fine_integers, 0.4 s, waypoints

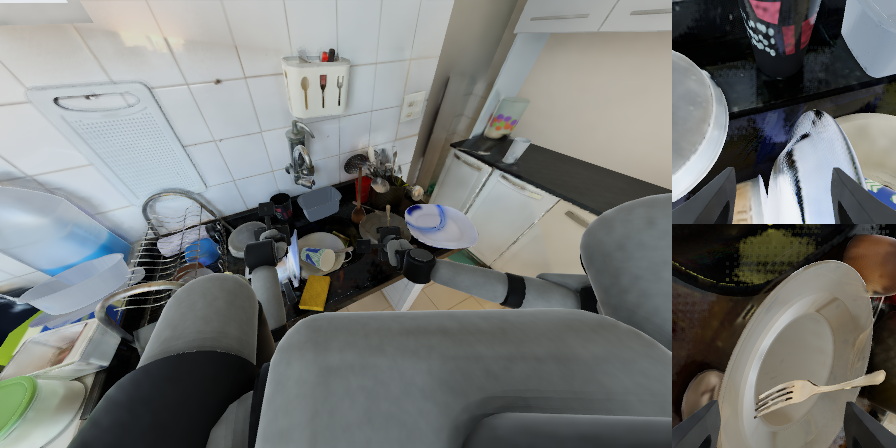R 488 -86 80, 72 12 -69, 69 4 72, 59. L 503 276 127, 81 12 -57, 15 -99 1, 45. Base. Camera 62 59 609, 70 2 -72, -1 -100 -4
48821,-8634,8031,16953,18477,8489,5881,50276,27581,12689,-27223,-2196,-14234,4535,0,0,0

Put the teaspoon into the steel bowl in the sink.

48292,-10002,7665,16173,18477,8650,6044,50276,27578,12688,-27234,-2191,-14218,4595,0,0,-6
